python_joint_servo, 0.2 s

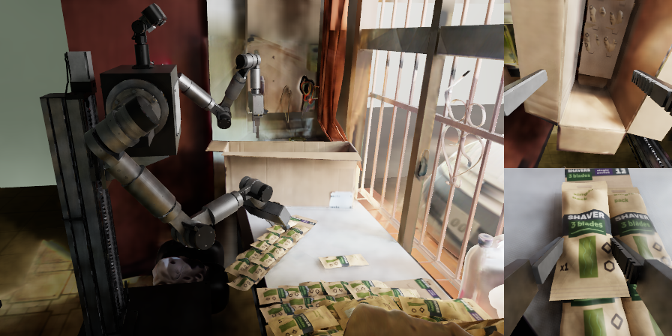R joints 124 -100 -127 -65 18 59 -8, 434 48 35, 45 45 -77, 71 -71 0, 48. L joints -138 -71 112 -114 -55 142 -50, 397 405 312, 1 -1 -100, -1 -100 1, 92. Camera 167 -1147 717, 13 93 -34, 99 -14 0
right.servo_j([2.160, -1.741, -2.211, -1.139, 0.310, 1.031, -0.142])
right.gripper.move(0.048)
left.servo_j([-2.404, -1.239, 1.963, -1.981, -0.954, 2.484, -0.880])
left.gripper.move(0.092)

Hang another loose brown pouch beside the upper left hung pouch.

right.servo_j([2.158, -1.742, -2.213, -1.135, 0.309, 1.024, -0.142])
right.gripper.move(0.041)
